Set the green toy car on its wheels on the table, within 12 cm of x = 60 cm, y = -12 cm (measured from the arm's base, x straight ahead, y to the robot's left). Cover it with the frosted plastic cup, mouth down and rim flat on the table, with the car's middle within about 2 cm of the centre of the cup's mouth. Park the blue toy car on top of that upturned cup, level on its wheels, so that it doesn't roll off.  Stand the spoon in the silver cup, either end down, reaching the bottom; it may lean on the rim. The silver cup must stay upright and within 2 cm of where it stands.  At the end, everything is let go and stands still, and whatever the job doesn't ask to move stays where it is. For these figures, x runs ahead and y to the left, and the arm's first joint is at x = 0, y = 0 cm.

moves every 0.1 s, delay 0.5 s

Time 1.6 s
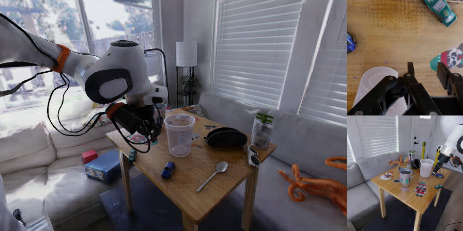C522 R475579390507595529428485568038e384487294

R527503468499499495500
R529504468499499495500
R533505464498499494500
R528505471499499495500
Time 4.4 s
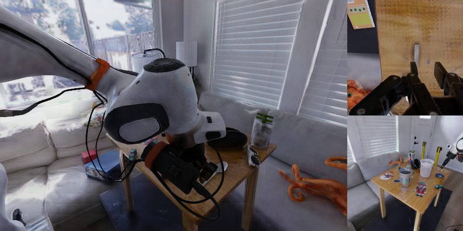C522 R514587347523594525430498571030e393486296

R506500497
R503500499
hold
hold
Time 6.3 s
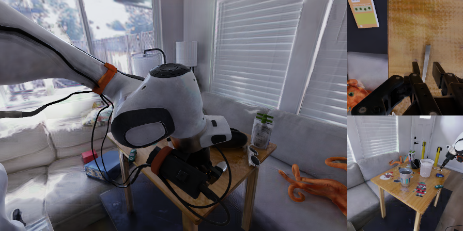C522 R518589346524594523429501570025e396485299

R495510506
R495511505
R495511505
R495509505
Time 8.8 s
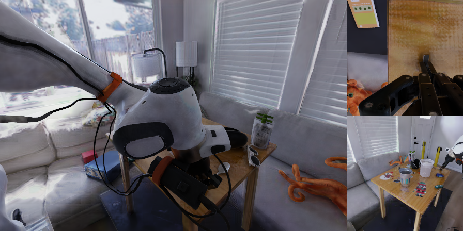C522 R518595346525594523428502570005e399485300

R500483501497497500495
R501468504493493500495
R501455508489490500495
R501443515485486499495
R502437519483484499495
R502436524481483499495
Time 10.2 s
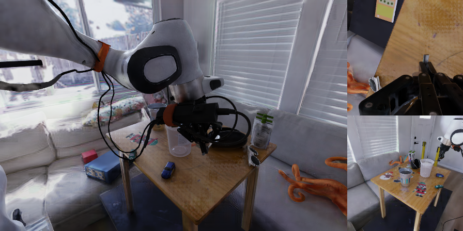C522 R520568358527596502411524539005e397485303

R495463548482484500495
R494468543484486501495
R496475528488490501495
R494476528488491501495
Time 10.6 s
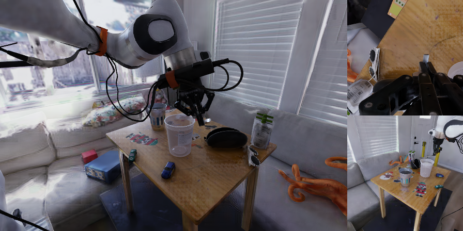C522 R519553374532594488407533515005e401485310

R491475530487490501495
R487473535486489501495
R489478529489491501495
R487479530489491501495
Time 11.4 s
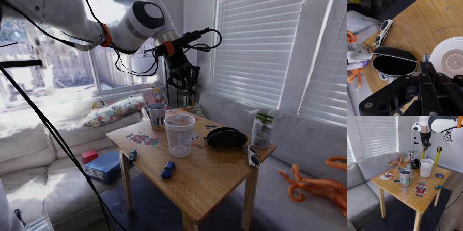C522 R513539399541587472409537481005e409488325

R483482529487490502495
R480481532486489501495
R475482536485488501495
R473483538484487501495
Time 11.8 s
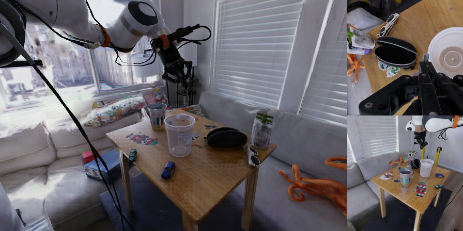C522 R509535408546582467412536468005e411490332

R476485533485488501495
R475486533484487501495
R475487530484487501495
R478488524486489501495
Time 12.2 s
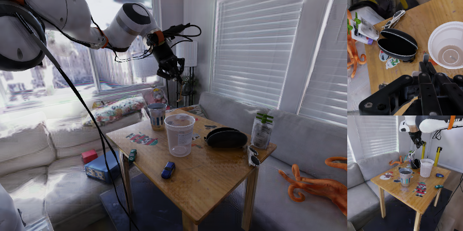C522 R504532418551578463417533454005e412492339

R480490521486489501495
R482490516487490502495
R484491513487491502495
R487491509489493502495
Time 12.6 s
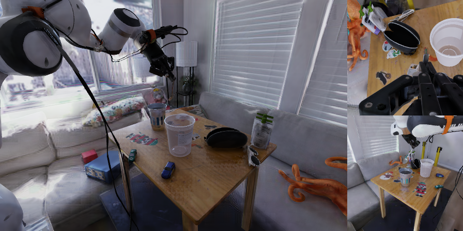C522 R496530429559570460426527439005e412496347

R488492506490493502495
R490492504490493502495
R491492502490493502495
R491492501490494502495
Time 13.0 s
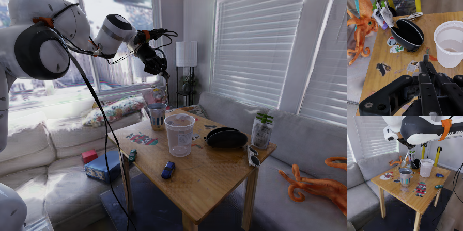C522 R490529437565564459435520427005e410499353

R491493499491495502495
R491494498490494501495
R491494497488492501495
R493495495490494501495
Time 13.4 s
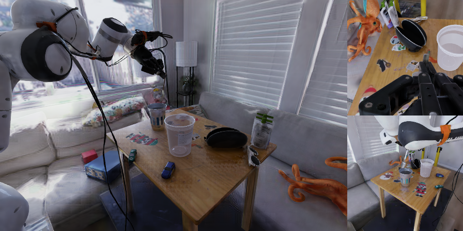C522 R487529441570559459442513420005e409501355

R495495493493496501495
R497494492496499501495
R498493491497499502495
R498493491
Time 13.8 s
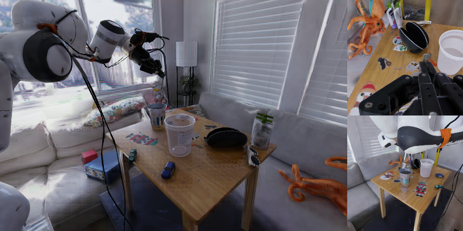C522 R485528443573556460448507415005e408501356

R497493491
R497493491
R498494492
R499496493
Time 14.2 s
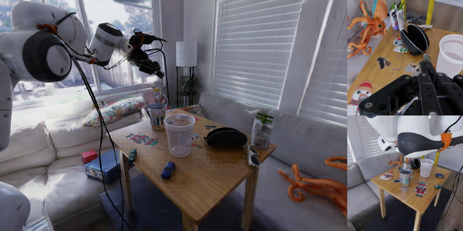C522 R484529444575553460451503413005e407501356

R500499496
R500502498
R499503500
R499503500
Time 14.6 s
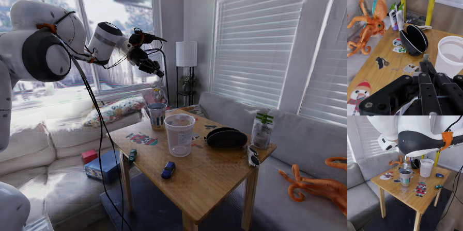C522 R484528443575553460452501412005e407501356

hold
hold
hold
hold
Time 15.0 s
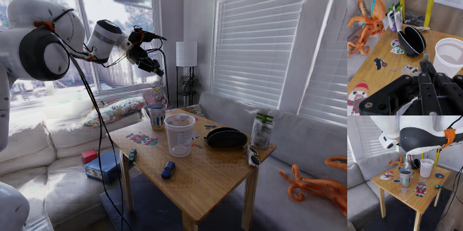C522 R484526442574553459452500412005e407500355

R500514502
R500528502
R500542503502501499495
R500552505
R501553506
R501554506
R501554506503500501495
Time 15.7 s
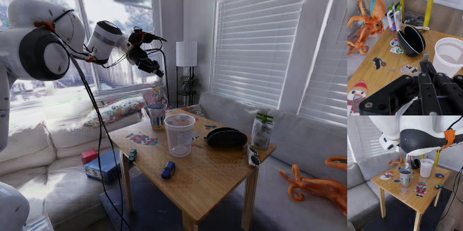C522 R484528442574553459452499412005e407500355

R501547506503500501495
R501544506503500501495
R501541507503501500495
R501535507504501501495
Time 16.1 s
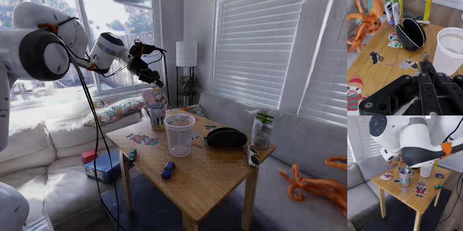C522 R483540442575552458451499413005e408500354

R501529507504501501495
R502520507504500501495
R502513507503500501495
R502509507503500501521
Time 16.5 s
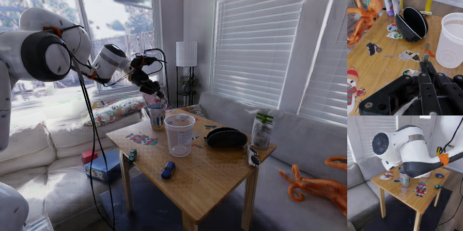C522 R483553441575551458451498413005e408500355

R502508507503500501521
R502508507503500501520
R502508507503500501510
R502507505
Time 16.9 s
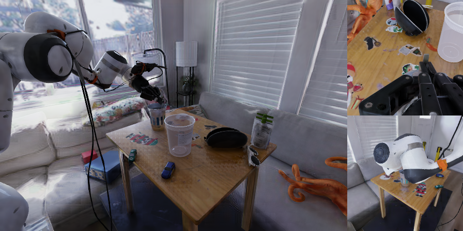C522 R483559442574552458451499413005e409501356

R502506504
R502503503
R501501502
hold
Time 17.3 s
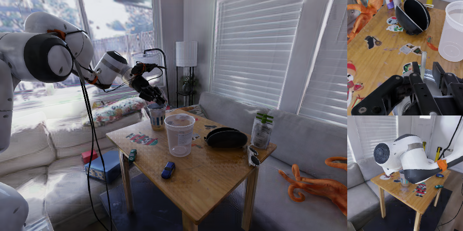C522 R483560442575552458452499413025e409501356

R500498501
R499498502
R499498501
R496491503
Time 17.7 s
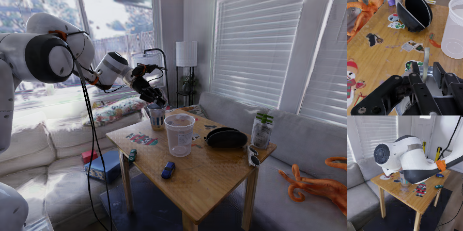C522 R483562443574553459451500413026e409501356

R492483505500501500500
R487476503502503501500
R484471499504506503500
R482473489507510506500
R482476480510513508500
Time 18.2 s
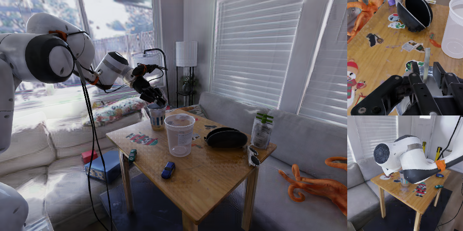C522 R483561443574554459451501413026e409501356

R481480467513516509507
R480482457514518510507
R479486449514518510509
R478491443514517509500
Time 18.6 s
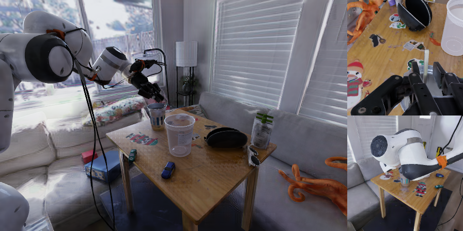C522 R480556445572557460449504414026e408501356

R481495448510513506500
R480502447510512505500
R479508447510511505500
R481511451510510505500
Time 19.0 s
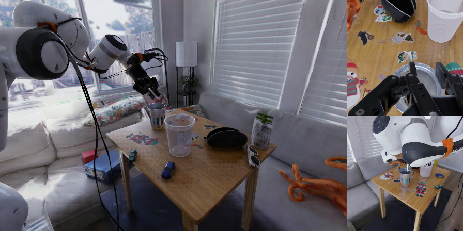C522 R475552440559570459436510424033e408498352

R481515448510511505508
R481518446511511506508
R481519448511511505506
R481523447511511505500
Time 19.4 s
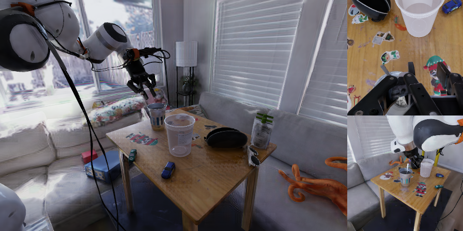C522 R471549428546579460424512436037e406492341

R481527447512511505500
R481528450511511505500
R481532451512511505500
R481535452512512506500
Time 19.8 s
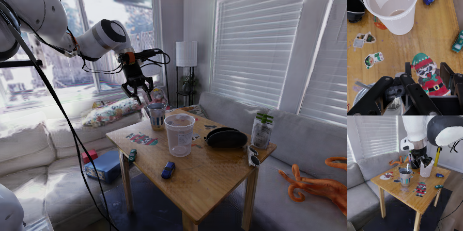C522 R466553418535587464416512447045e403488330

R483534456511511505500
R484535459511511505500
R485533463511511505500
R486531467510510505500
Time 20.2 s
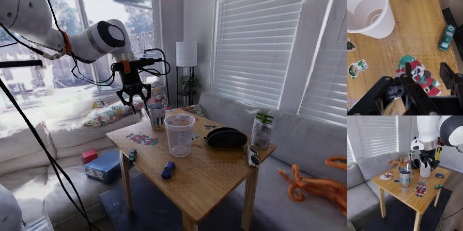C522 R463559407525593471410511458045e398485317

R488524472508508503500
R490521476508507503500
R490519480507507503500
R491517481507507503500
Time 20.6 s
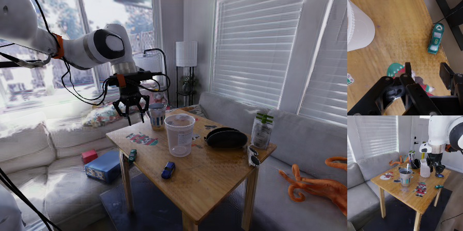C522 R460568398515597480405509471045e394485307

R492516482506506503500
R492515483505505502500
R493512485504504501500
R492512486504505502500
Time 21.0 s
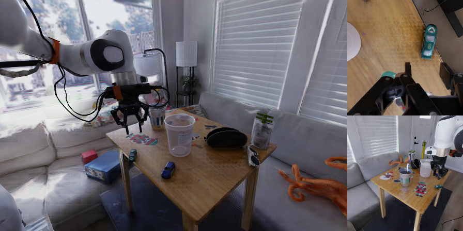C522 R458574393508599488402506480045e391485300

R492513486506506503500
R493512487506506503500
R494511487504504502500
R494508488
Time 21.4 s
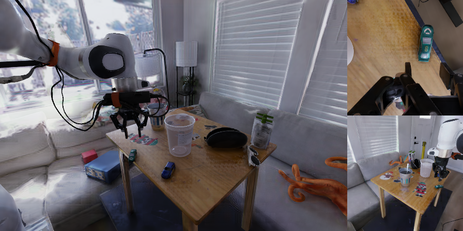C522 R457577391504600494401503487045e390486297

R494506489
R494506490
R494506490
R495505491
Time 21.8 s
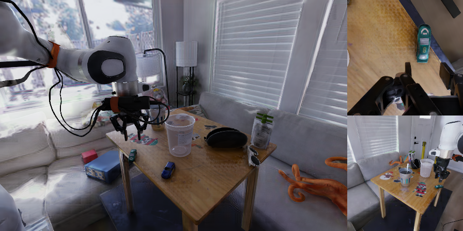C522 R457579390500600499400500493045e389486295

R496503494
R498501497
hold
hold
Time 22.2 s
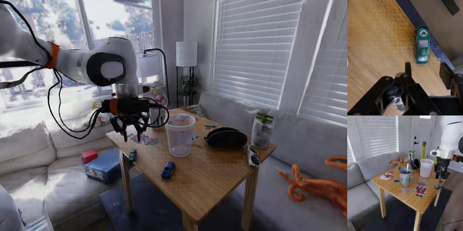C522 R456580389499600500400499494045e389486293

R502500501
R502500501
R502500501
R502500501
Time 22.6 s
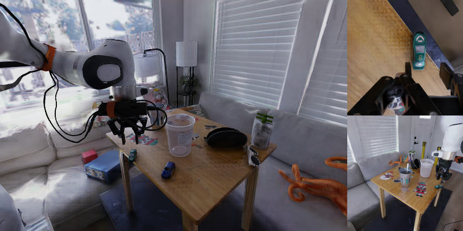C522 R455581387499600501400499495045e387487292

R502500501
R502500501
R502500501
R502500501
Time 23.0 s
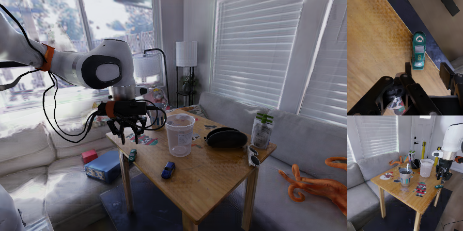C522 R455581387499600501400499494045e387487291

R502500501
R502500501
R502500501
R502500501
R502499500
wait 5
R499508496
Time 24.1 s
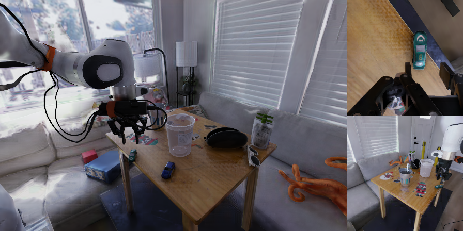C522 R455581388500600500400500494045e387487292

R500515494500501500500
R500525492500502500500
R499533491
R499535493500502500500
R498533494
R498525497
R499519498
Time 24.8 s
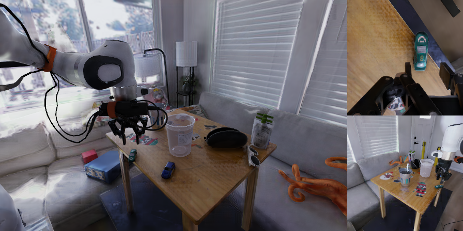C522 R456582387500600500400500495045e388487293

R499512498
R499507498
R499505498501502499460
R499504498501502499460
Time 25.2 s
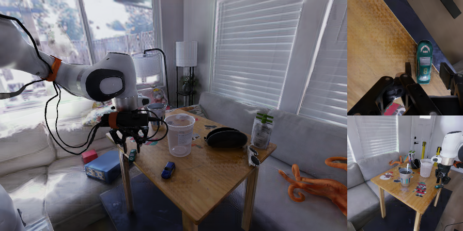C522 R456591386499600499400499496045e388486294

R499504498501502499460
R498504498501502499468
R498503498501502499476
R497503497501501500477
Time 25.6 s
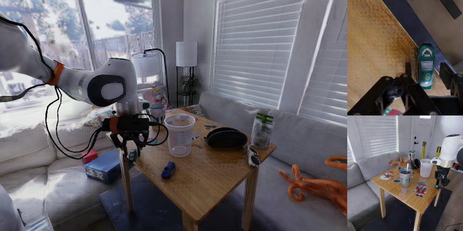C522 R456594386499600499400499496043e389486296

R496503497501501500477
R496503497
R496503497
R497503497
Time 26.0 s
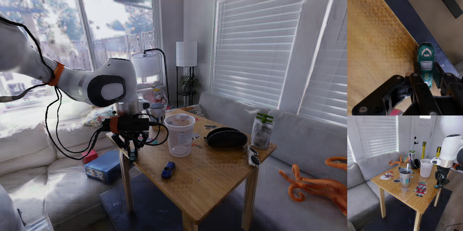C522 R456594386500600499400500496023e389486296

R497503498
R503496494
R508488489
R518481482
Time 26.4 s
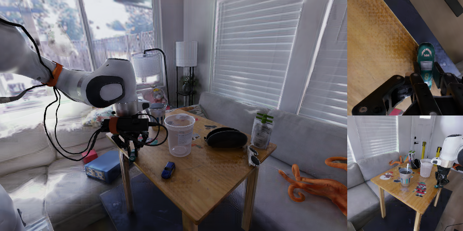C522 R456594386501600500400501497023e389486295

R526475476
R528472475
R533471475
R536472476499498502490
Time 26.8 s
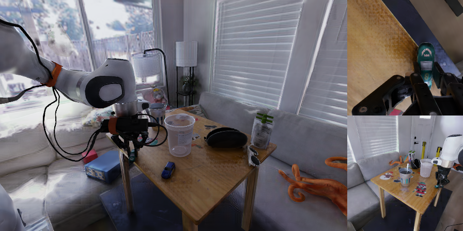C522 R456594385501600500400501497023e388486294

R539474476
R530479483498498502490
R533482486498498502490
R537484487498498502490
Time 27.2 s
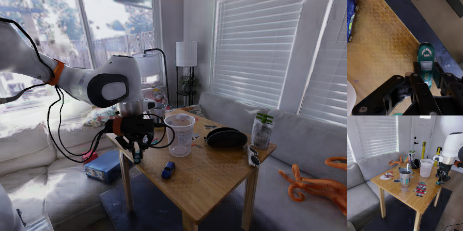C522 R464591379501600501400501500023e388487292

R544485486498498502490
R537487489498498502490
R540489491497497502490
R543490493497497503490
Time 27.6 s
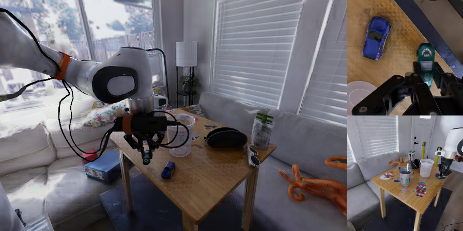C522 R473586372502600502400502501023e388487292

R549490492497497503490
R540491494497498503490
R542493498498498503490
R543495501498497503490
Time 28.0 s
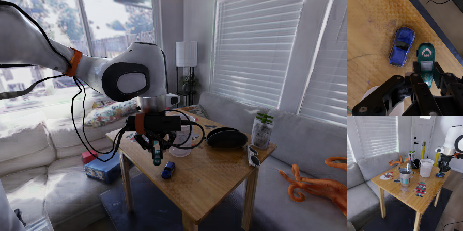C522 R483584368502600502400502502023e391486294

R549496503499497503490
R540496505500497503490
R542499509500497504490
R544501513500497503490
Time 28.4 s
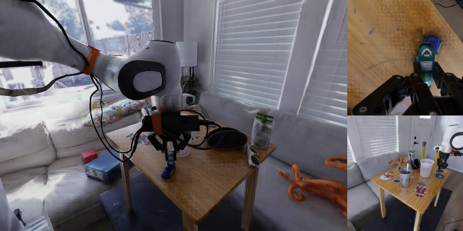C522 R495583365503600501400503503023e397485300

R548502515500497503490
R540501514500498503490
R538504515501498503490
R533505516501497503490
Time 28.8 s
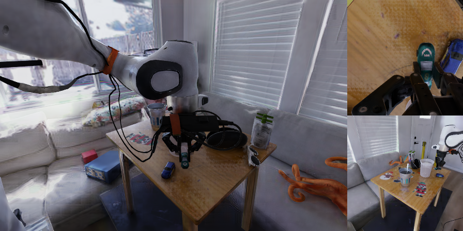C522 R506584364503600500400503502023e404485306

R531505516501497503490
R528504516501497502490
R523505515501497502490
R518505514502497502490
